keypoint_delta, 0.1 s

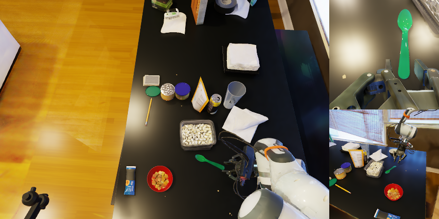R 295 1075 236, -62 76 19, 32 2 95, 39. Camera 1138, 0 89 46, 100 0 0

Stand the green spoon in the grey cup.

R497529509501501498504499507
